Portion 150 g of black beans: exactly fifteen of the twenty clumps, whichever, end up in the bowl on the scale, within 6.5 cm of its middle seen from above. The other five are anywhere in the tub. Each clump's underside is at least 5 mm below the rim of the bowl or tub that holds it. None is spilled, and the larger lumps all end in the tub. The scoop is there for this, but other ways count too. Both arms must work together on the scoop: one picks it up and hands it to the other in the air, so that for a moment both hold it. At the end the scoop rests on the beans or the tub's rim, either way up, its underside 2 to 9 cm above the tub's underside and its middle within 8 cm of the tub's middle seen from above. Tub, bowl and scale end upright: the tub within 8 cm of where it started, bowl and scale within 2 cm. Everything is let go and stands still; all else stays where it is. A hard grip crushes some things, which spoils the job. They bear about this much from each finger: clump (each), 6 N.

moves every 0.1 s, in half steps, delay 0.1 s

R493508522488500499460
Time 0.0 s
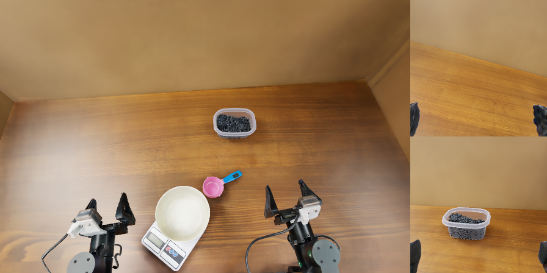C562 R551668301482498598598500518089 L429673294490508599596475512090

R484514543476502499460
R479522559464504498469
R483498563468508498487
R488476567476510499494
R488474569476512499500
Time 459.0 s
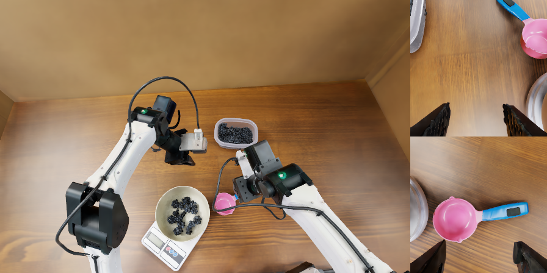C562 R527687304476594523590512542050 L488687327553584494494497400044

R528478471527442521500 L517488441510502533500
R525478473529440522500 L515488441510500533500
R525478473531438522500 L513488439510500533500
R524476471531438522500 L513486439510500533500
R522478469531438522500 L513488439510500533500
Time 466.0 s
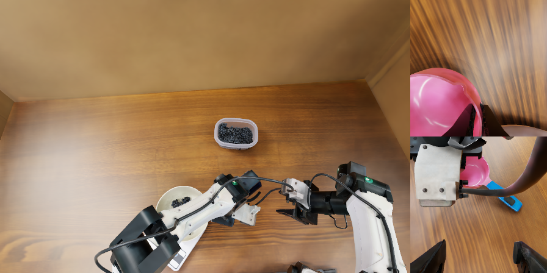C562 R550683292432571519526499597050 L510714289498600499475498403005

L509430517504516492496
L509422521507532490496
L507418520509544488496
L505414522509550486496
L501410524511552487496
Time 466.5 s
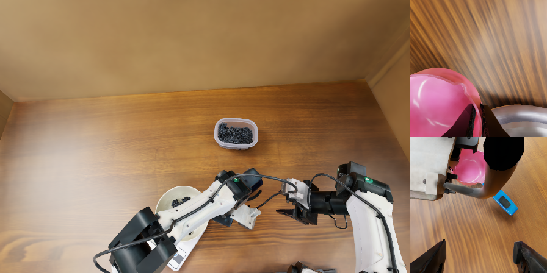C562 R550683292432571519526499597050 L509709288495600496461495408005

L499410526511554487496
L497412524509554486496
L497416522509552486496
L499426522509540486496
R490500497500494502500 L499434516509532488496
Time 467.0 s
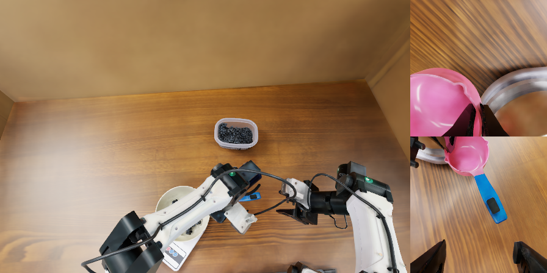C562 R550683292432571519526499597050 L507700290495600497433495426005

R484500495500490502500 L497442512507524490496
R480500495500490500500 L495444510507520490496
R478500495502488500500 L497444512507516490496
R478500495502488500500 L497444514507514488496
R478502495502488500500 L497444514507514488496
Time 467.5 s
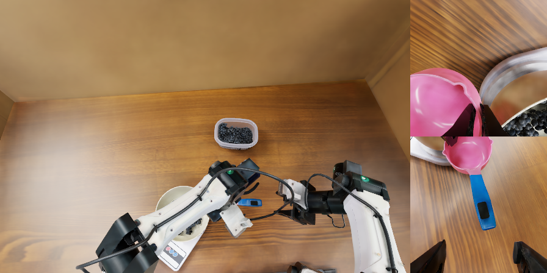C562 R548683291431571516522500598050 L505696289494600496423493437005

R480502495500488500500 L497446512507512490496
R486502497500492500500 L501450512509508488496
R492502500 L505454512509504488496
R494502500 L505456512509500488496
R496502500 L505458512509500488496
